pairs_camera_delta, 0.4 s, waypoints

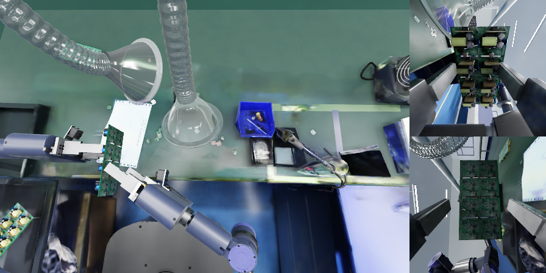R -184 79 463, -84 -52 18, 6 24 97, 90. L -232 35 482, 100 2 -5, -4 -23 -97, 64. Camera 686, -4 -23 -97

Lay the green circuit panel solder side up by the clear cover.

R: position x=-3 y=-2 z=+1 rotation rx=+0.4 ry=+0.1 rz=+0.8 grip=-1 | L: position x=+0 y=+0 z=+0 grip=-41
